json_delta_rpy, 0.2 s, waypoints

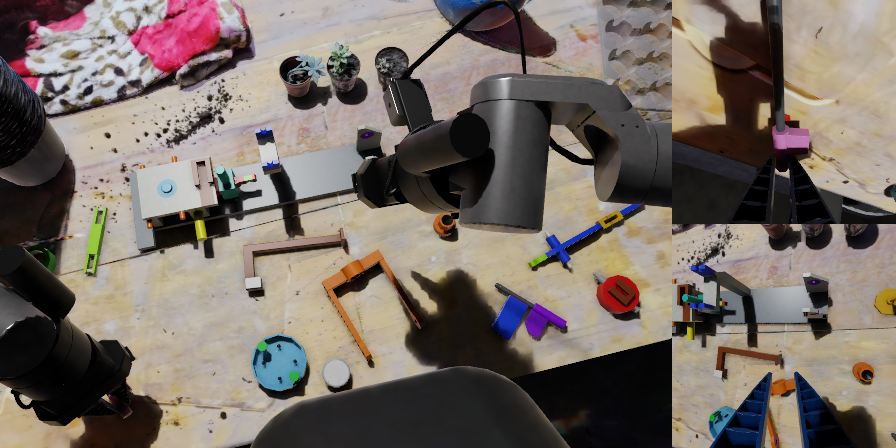R 390 -117 170, 32 24 -92, 5 -97 -24, 22. L 207 283 38, -30 -6 -95, 50 -86 -10, 12. Camera 144 -7 841, 30 -6 -95, -21 -98 0

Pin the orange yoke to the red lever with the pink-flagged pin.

{"right": {"position": {"x": 16.3, "y": 18.3, "z": -1.6}, "rotation": {"roll": 8.6, "pitch": -0.6, "yaw": 1.5}, "grip": 0.21}, "left": {"position": {"x": 10.7, "y": -20.7, "z": 25.0}, "rotation": {"roll": -5.7, "pitch": -4.2, "yaw": -5.3}, "grip": 0.00}}
